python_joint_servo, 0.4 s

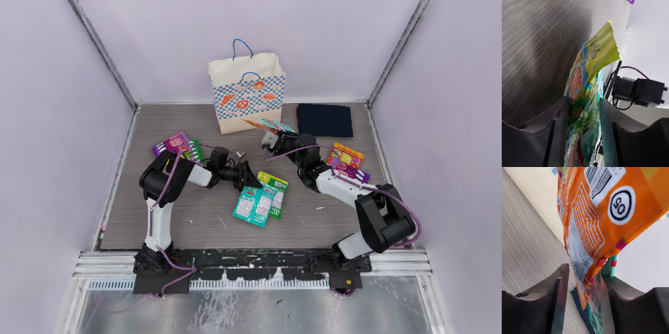R joints 27 86 44 30 -6 -52, 414 -105 205, 82 54 -19, 47 -44 76, 29. L joints -29 121 53 29 53 -55, 284 -24 38, 2 -93 -38, -2 -38 93, 31. Camera -165 -12 972, 50 1 -87, 0 -100 -2
right.servo_j([0.466, 1.493, 0.767, 0.531, -0.107, -0.912])
right.gripper.move(0.029)
left.servo_j([-0.501, 2.116, 0.918, 0.508, 0.923, -0.954])
left.gripper.move(0.031)

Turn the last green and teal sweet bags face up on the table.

right.servo_j([0.500, 1.506, 0.724, 0.530, 0.079, -1.018])
right.gripper.move(0.000)
left.servo_j([-0.461, 2.069, 0.894, 0.499, 0.963, -0.929])
left.gripper.move(0.000)
